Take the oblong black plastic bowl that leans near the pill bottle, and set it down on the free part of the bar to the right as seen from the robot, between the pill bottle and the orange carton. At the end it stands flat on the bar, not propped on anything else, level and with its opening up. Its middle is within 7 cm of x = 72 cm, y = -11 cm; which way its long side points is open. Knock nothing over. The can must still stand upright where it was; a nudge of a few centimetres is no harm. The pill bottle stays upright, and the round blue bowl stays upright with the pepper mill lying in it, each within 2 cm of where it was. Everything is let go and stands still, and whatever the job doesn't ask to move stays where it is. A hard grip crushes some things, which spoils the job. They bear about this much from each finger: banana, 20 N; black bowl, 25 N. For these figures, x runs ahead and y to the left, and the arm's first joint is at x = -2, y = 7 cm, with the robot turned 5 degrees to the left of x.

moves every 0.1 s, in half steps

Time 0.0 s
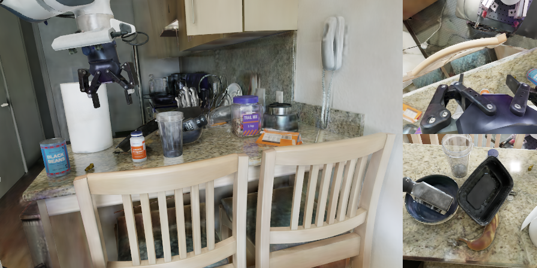C515 R440533422507600499402507517089e375469318

R502500526500502500460
R504500553500502500460
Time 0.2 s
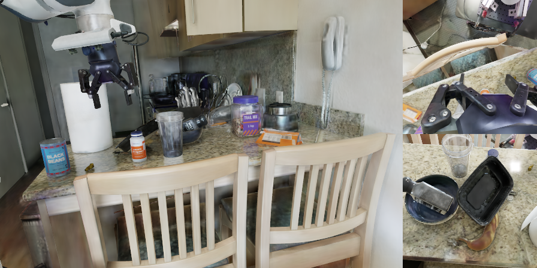C515 R440533423507600500402507517081e376468319

R506500581500504500460
R505500601500506500460
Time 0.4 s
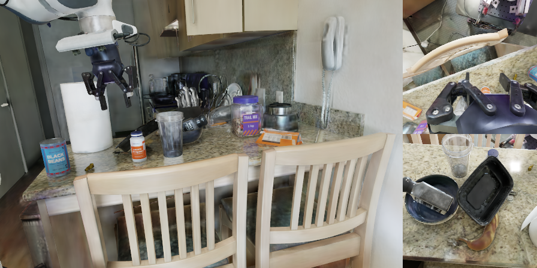C515 R441533428508600500402508517061e377467322

R503500602500506500465
R505500606500506500475
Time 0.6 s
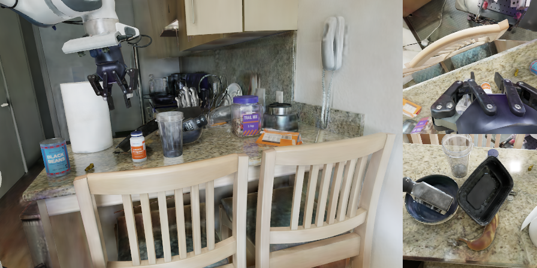C515 R441534434509600500402509518042e379465328

R506498608501506501484
R506496611501508501494
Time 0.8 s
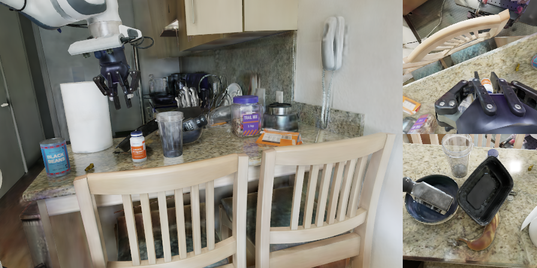C515 R441534441509600500402509518031e382464334

R504496585500508503500
R506498587500508503500
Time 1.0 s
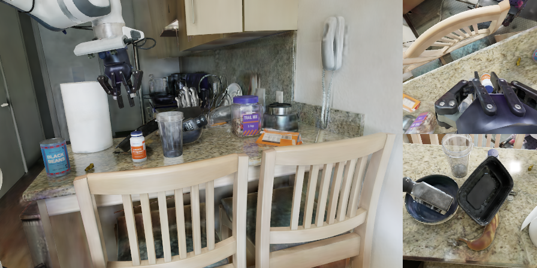C515 R442534447509600499402509519031e384463339

R505498592501506501500
R505498604501506501500
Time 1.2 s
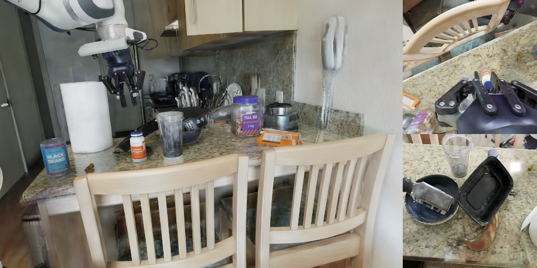C515 R442535453510600500402509520031e385462344

R503498584501506501500
R504500588501508501500
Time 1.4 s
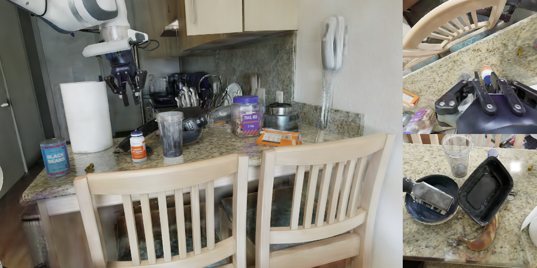C515 R443535459510600499403510521031e387462349

R504502594501508501500
R505502604503508503500
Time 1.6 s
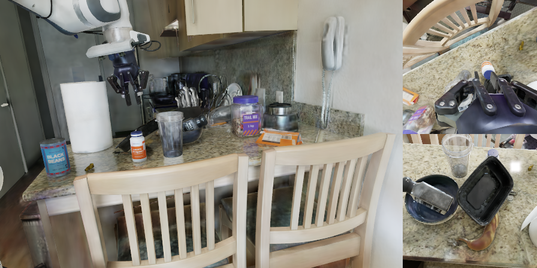C515 R443535464510599500403510522031e389462354

R503502584503506503500
R504504588500506503500
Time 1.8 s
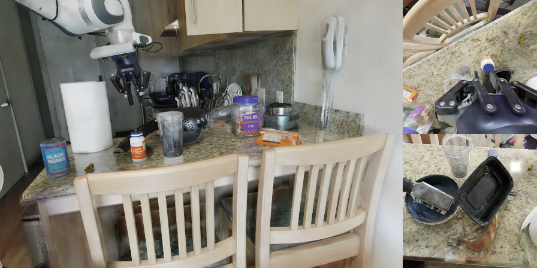C515 R443536470510599500403510522031e391463359

R504506594501506501500
R503506605501508501500
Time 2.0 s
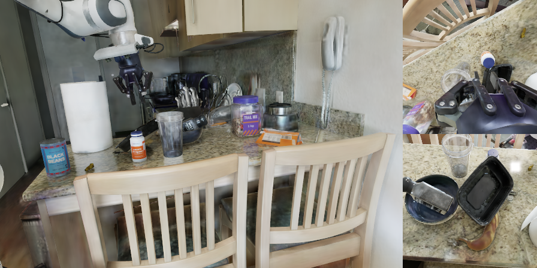C515 R444536476511599500403510523031e392464364

R502506582500506503500
R504510585500506503500
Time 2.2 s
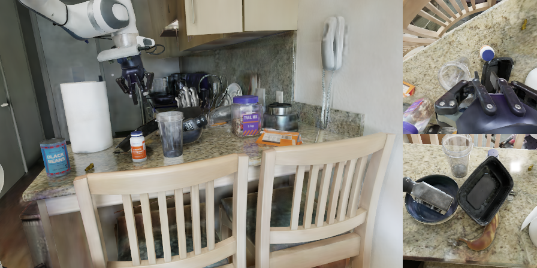C515 R444537482511599501403510524031e394465369

R504512588500508503500
R502512592500508503500
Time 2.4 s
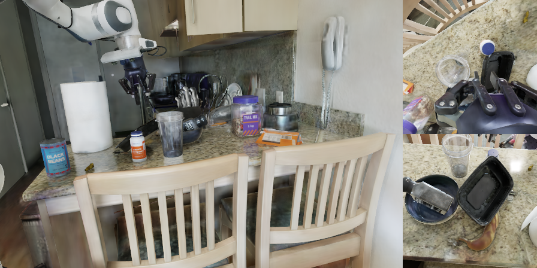C515 R445538488511599501404510525031e396467374

R500510578500508503500
R499514568497506503500
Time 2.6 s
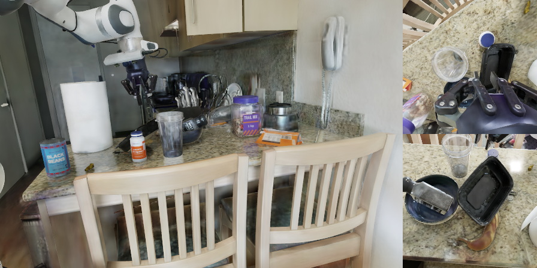C515 R445540494511599502404510526031e397469379

R500514557497506503500
R499514550497504503500
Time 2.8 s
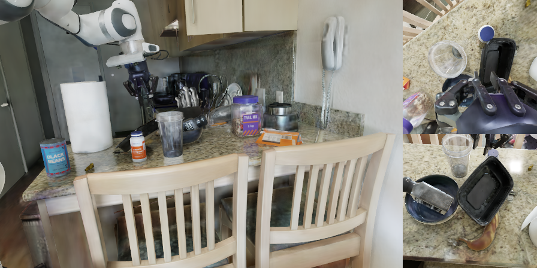C515 R445541498511599501404510526031e398471383

R499512541
R498510534
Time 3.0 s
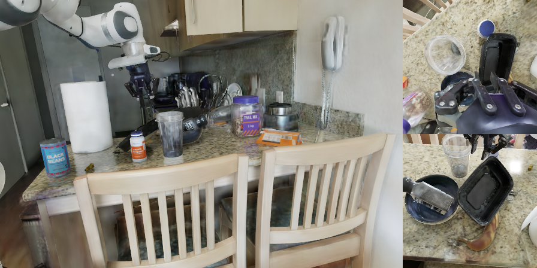C515 R446543501511599501404510526031e399472386

R497506527497504503500
R497504524497504503500
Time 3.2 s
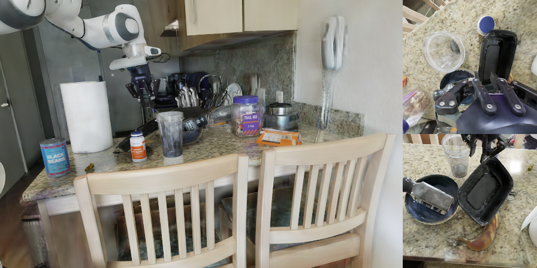C515 R446544503511599501404510526031e399473388

R495504521497504503500
R495504521497504503500
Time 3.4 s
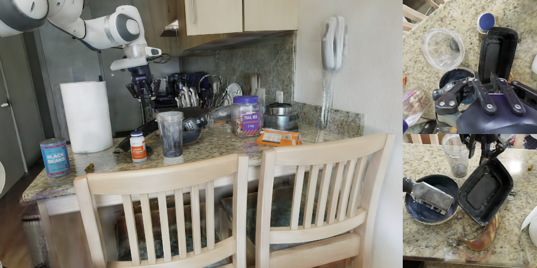C515 R446544504511599501404510526031e400474389

R495504521497504503500
R495502515497504503500
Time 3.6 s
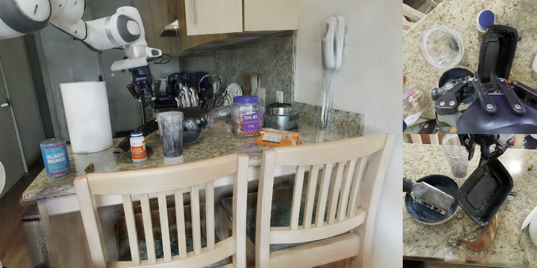C515 R446545505511599501404510526031e400475390

R495500510497504503500
R496498504497504503500
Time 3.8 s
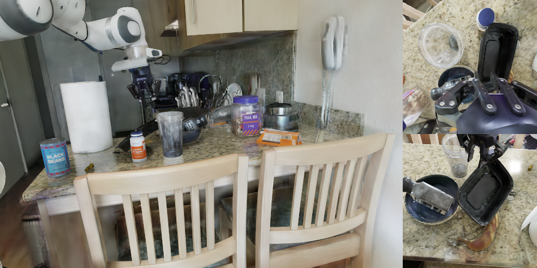C515 R446545506511599501404510526031e400476391

R494498500497504503500
R494498500
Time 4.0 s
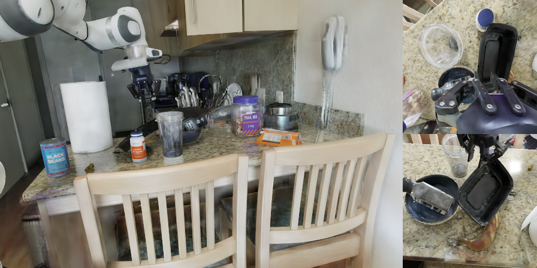C515 R446545506511599500404510527031e401476392

R496500501
hold
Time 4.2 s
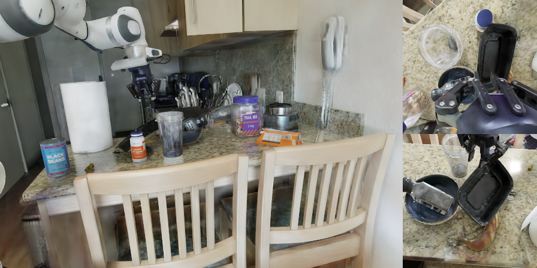C515 R446544506510599500404510527031e401476392

hold
hold
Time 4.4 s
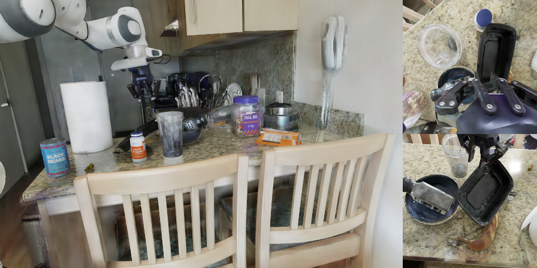C515 R446545506510599500404510527031e401476392

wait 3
R503518500501502501500
R506538503
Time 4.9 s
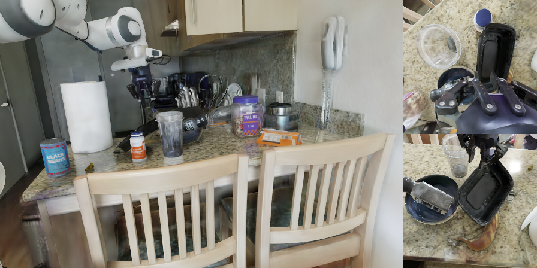C515 R445545506509600500404509528031e401477393

R508558506503504503500
R511568506503504503500
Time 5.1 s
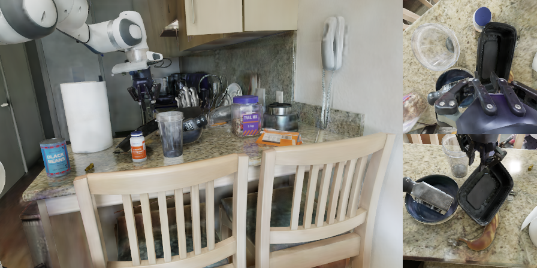C515 R445549507508600499405508529031e401477394

R513556505
R511548503
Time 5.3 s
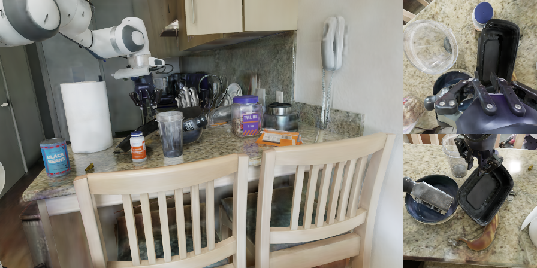C515 R446554507508600498405508529031e402478395

R510538502
R506534500
